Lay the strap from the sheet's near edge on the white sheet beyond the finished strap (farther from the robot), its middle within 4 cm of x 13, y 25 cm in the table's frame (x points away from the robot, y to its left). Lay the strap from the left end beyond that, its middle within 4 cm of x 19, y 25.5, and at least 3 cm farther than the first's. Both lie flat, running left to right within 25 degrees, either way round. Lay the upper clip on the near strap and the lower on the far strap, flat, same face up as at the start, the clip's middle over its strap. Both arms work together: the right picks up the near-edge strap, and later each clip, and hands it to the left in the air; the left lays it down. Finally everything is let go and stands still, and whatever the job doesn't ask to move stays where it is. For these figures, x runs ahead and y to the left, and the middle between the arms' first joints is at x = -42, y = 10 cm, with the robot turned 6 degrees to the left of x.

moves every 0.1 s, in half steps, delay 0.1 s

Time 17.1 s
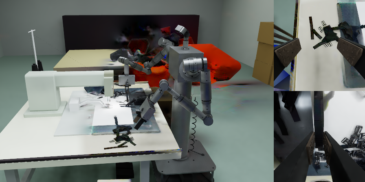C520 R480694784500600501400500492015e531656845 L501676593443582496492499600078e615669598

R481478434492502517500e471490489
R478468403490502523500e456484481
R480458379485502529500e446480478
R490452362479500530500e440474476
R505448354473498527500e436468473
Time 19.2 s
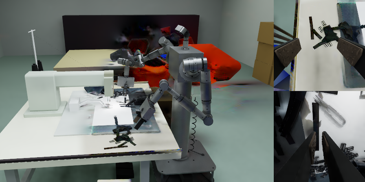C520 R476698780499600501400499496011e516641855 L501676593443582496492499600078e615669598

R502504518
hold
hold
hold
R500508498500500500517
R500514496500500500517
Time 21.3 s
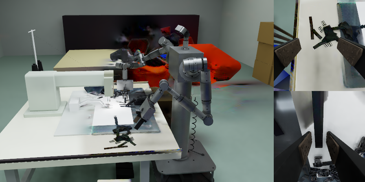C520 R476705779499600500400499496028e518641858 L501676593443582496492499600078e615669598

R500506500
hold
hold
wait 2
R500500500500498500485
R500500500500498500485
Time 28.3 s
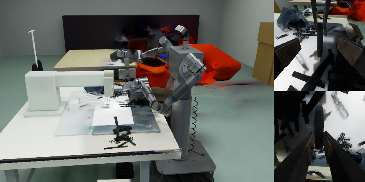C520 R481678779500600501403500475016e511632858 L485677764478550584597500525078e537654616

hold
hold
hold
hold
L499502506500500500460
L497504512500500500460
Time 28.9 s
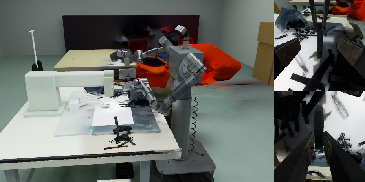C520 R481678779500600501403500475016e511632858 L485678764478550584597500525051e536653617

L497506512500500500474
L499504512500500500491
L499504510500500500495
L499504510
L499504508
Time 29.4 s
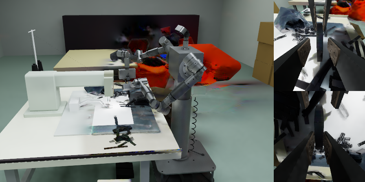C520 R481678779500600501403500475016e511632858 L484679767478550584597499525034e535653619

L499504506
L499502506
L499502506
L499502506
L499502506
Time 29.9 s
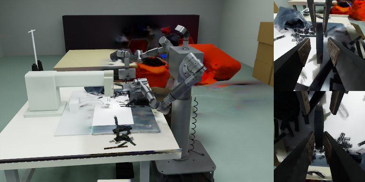C520 R481678779500600501403500475016e511632858 L484679768478550584597499525034e535653621

L500502504
L500502504
L500502504
L499502506
L499502506
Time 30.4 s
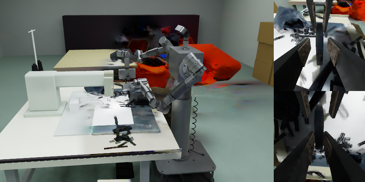C520 R481678779500600501403500475016e511632858 L483680770478550584597499525034e535652622

L500502504
L500502504
L500502504
L500502504
hold
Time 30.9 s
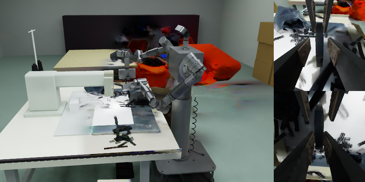C520 R481678779500600501403500475016e511632858 L483681771478550584597499525034e535652623

hold
hold
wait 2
L500500500500500500476
L500500500500500500476
L500500500500500500491
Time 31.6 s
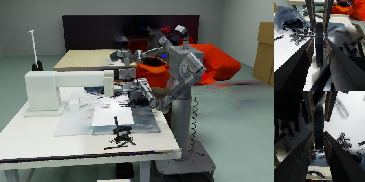C520 R481678779500600501403500475016e511632858 L483681771478550584597499525016e535652623

L500500500500500500494
L500500500500500500494
L500500500500500500494
L500500500500500500504
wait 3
R500500500500500500514
R500500500500500500514
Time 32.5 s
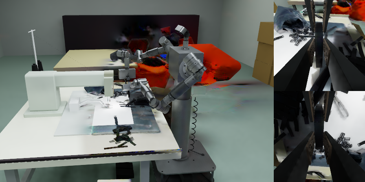C520 R481678779500600501403500475024e511632858 L483681771478550584597499525016e535652623

R500500500500500500505
hold
hold
hold
R500488500
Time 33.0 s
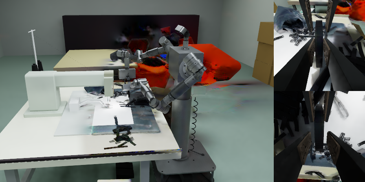C520 R481678779500600501403500475029e510632858 L483681771478550584597499525016e535652623

R500476500
R500472500
R500472498
R498472500
R498470500
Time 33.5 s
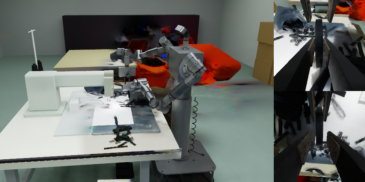C520 R481670779500600501403500475029e508630857 L483681771478550584597499525016e535652623

R500470500
R500472500
R500484500
R500494500
R500500500
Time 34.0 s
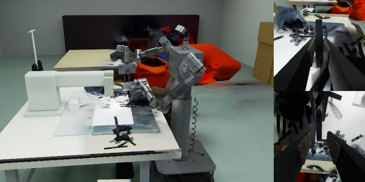C520 R481666779500600501403500475029e506628856 L483681771478550584597499525016e534651622

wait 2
L497500490496502500500e489492493
L492504457486504497500e467476470
L491506415472506495500e442452442
L489508372460508494500e424428420
L495504337451508491500e417406405
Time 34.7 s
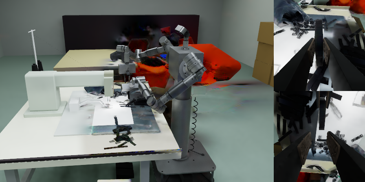C520 R481666779500600501403500475029e506628856 L483682755485565575598500520016e525642612

L501500311447506490500e424390400
L508492302445506492500e438382403
L514488308448504493500e457390415
L512484342458500494500e473410433
L508488400474500497500e486442458
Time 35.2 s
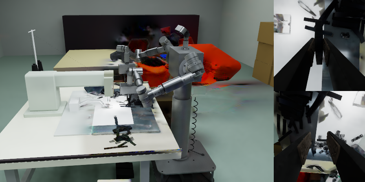C520 R481666779500600501403500475029e506628856 L487681705494593536599500516015e511618592

L502492460490500499500e496476483
L499498492
hold
hold
hold
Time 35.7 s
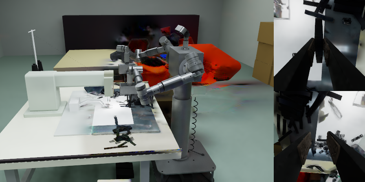C520 R481666779500600501403500475029e506628856 L487680703495594534599500516016e510613589

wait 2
L494506497e500498502
L475520487492502499500e495494510
L453540473484504498500e490490523
L433552463480506498500e487484531
L421558452478506498500e486480537
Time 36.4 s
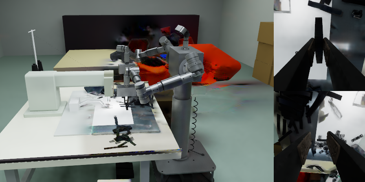C520 R481666779500600501403500475029e506628856 L478688697497597525599500514016e508611592

L412554441476506498500e486476541
L408544434476506498500e485476545
L410532434478504498500e487476545
L416520439482502498500e490476543
L427508446486502499500e492478537
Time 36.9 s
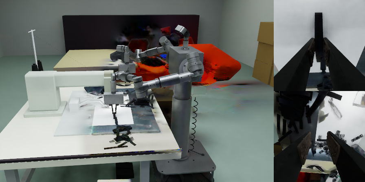C520 R481666779500600501403500475029e506628856 L453699679500600504600500509015e505605603

L446502458490502499500e495484528
L468500477e496490518
L489498493e499496508
hold
hold
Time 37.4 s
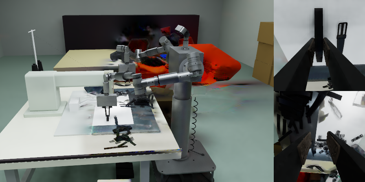C520 R481666779500600501403500475029e506628856 L447699675500600501600500508015e504603607

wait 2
L500504500
L500508500
L500510500
L500508500
L500508500
L500506500
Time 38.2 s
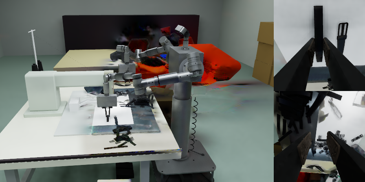C520 R481666779500600501403500475029e506628856 L447700675501600501600499508015e504603607

L500506500
L500506500
L500506500
L500504500
L500504500
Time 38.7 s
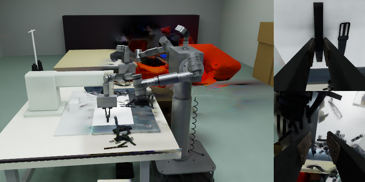C520 R481666779500600501403500475029e506628856 L447702675501600501600499508015e504604607

L500504500
L500506500
L500506500
L500506500
L500504500
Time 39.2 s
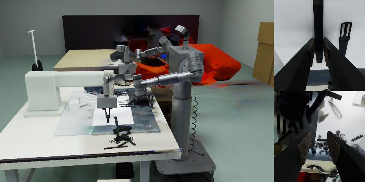C520 R481666779500600501403500475029e506628856 L447703675501600501600499508016e504605608

L500504500
hold
hold
hold
hold
L500500500500500500518
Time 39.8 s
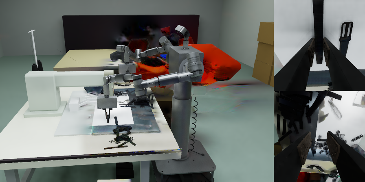C520 R481666779500600501403500475029e506628856 L447704675501600501600499508016e504605608

L500500500500500500518
L500500500500500500508
hold
hold
hold
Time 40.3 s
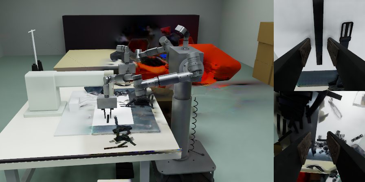C520 R481666779500600501403500475029e506628856 L447704675501600501600499508033e504605608

L500488500
L500476500
L500472500
L500470500
L500470500
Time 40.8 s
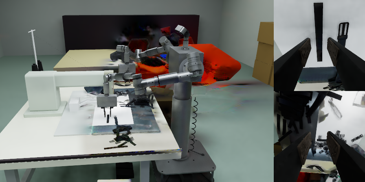C520 R481666779500600501403500475029e506628856 L447699675500600501600500507033e504603607

L500472500
L498476500
L498486500
L500496498
hold
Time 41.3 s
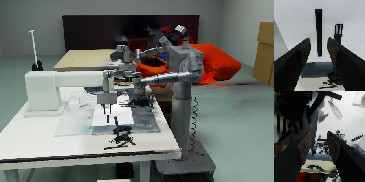C520 R481666779500600501403500475029e506628856 L447694675500600501600500507033e503600606

hold
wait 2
L497498494498498500500e498494498
L489498475498488502500e497484486
L479498448497476506500e498468466
L472498417497464506500e499452450
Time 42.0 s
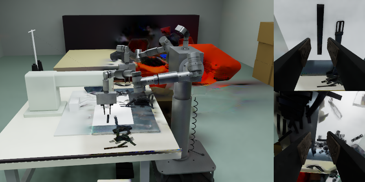C520 R481666779500600501403500475029e506628856 L446694669499600499599501517033e503596602

L471498390497452506500e502440438
L474500365497442506500e508432426
L482504341498434504500e514426419
L494506322500426504500e523424416
L509506312500418502500e531426413
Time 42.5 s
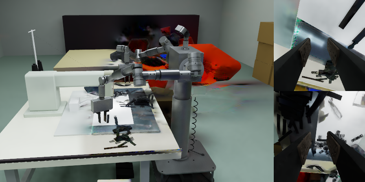C520 R481666779500600501403500475029e506628856 L441696633497600496574505567033e506580584

L524508307502414500500e539432416
L539510317504414500500e544436420
L550508332504418500500e546444426
L553506355506424499500e545456436
L550506385506436499500e540466448
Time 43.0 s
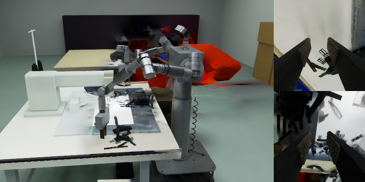C520 R481666779500600501403500475029e506628856 L454699586500600498500502600033e516565565

L541506416504452500500e532476463
L525504452502472500500e520486478
L508500483502490500500e507494491
hold
hold
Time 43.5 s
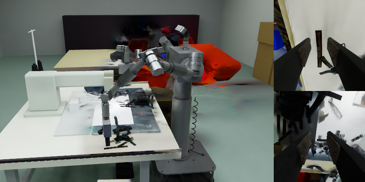C520 R481666779500600501403500475029e506628856 L458700578500600500482500598033e521562559

hold
hold
L500506500
L500514500500498500500
L502516498
L500514498
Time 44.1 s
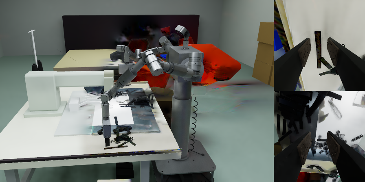C520 R481666779500600501403500475029e506628856 L458701578500600501482499598033e521562559

L500512500500498500500
L500512500
L500510500
L500510500
L502508500
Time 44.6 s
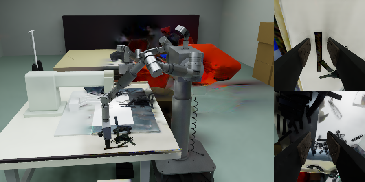C520 R481666779500600501403500475029e506628856 L458704577500600501481499598033e520564560

L502508500500498500500
L500506500
L500506500
L500506500
L500506500
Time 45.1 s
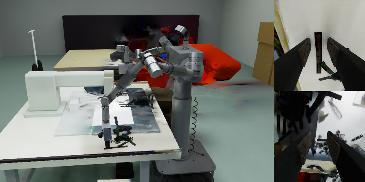C520 R481666779500600501403500475029e506628856 L458706577500600501480499598033e519565561

L500506500
L500504500
L502504500
L500506500500498500500
L500506500
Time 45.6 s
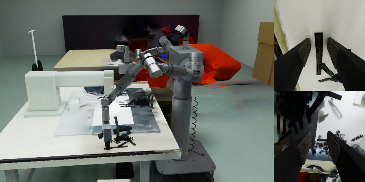C520 R481666779500600501403500475029e506628856 L458707577500600501479499598033e519566561

L500506500
L500504500
L500504500
L500504502
hold
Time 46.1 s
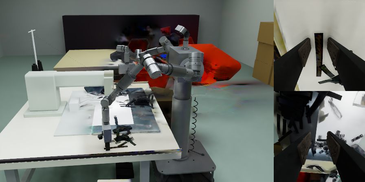C520 R481666779500600501403500475029e506628856 L457708577500600500479500598033e518566561

hold
hold
hold
hold
L500502500
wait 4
L500500500500500500479
L500500500500500500479
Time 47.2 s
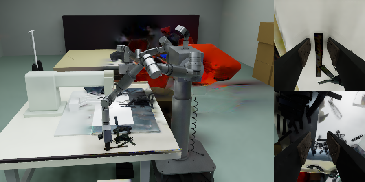C520 R481666779500600501403500475029e506628856 L457708577500600500478500598019e518566561

L502500500500500500492
L500500500
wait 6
L500496500
L500490500
L494484499
L488480499
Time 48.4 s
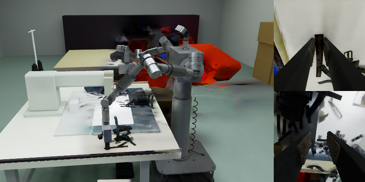C520 R481666779500600501403500475029e506628856 L457707577500600500479500598016e518566561

L484480496
L481480494
L481478494
L486484497
L484484498
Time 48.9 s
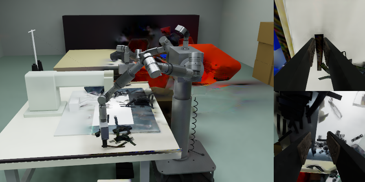C520 R481666779500600501403500475029e506628856 L453702576500600501478499598016e518565561

L482482496
L478480496
L480480496
L486484497
L488482497
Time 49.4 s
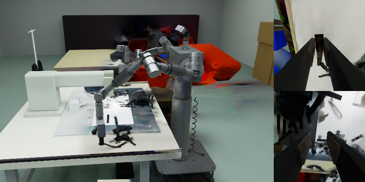C520 R481666779500600501403500475029e506628856 L449698575500600500478500598016e518565562

L486478497
L486474497
L486474497
L486476497
L488476497
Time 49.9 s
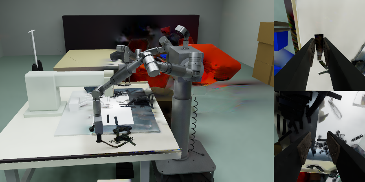C520 R481666779500600501403500475029e506628856 L445691574500600500479500598016e518563563

L490474499
L490470497
L490470497
L490472497
L494480497
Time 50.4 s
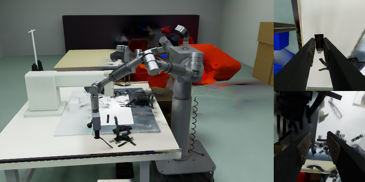C520 R481666779500600501403500475029e506628856 L443685574500600500479500598016e519561563

L498492500
hold
hold
hold
L498498504500502500500e498500504
L490496519500512500500e495502508
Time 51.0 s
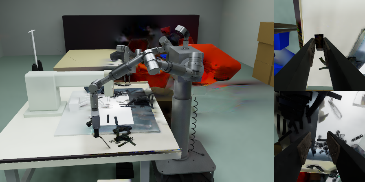C520 R481666779500600501403500475029e506628856 L442684574500600501479499598016e518561564

L482492542502526502500e491504513
L475490566504536502500e486504521
L471488581504546504500e481506526
L470486599506554505500e481508530
L470484612506560505500e478510536
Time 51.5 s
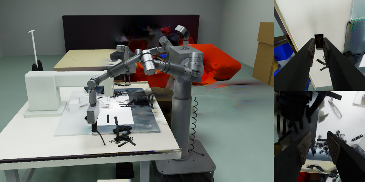C520 R481666779500600501403500475029e506628856 L436681592498600504516496599016e515562569

L473482624507566507500e478512540
L478480630507570507500e478512540
L484480633507570509500e478514542
L490480636507570509500e479514544
L496480632509568509500e479514544
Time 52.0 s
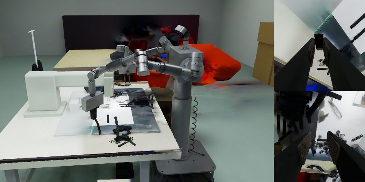C520 R481666779500600501403500475029e506628856 L431675626496599513573494568016e509565579

L501480627509564509500e482516542
L506482617507560509500e484516541
L509482606507554509500e486514539
L511484590507546507500e489512533
L510488573505538507500e491512527
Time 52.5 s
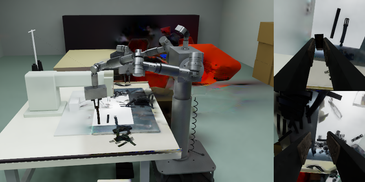C520 R481666779500600501403500475029e506628856 L432670655498597523598497521016e506569588

L509492553504526504500e494510519
L505494531502516502500e497506512
L501498510502506500500e499502506
hold
hold
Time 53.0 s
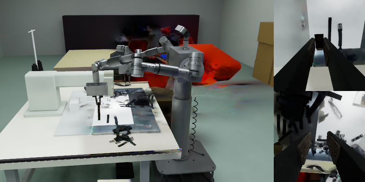C520 R481666779500600501403500475029e506628856 L433669662499597525600499507016e504570592

hold
hold
hold
hold
hold
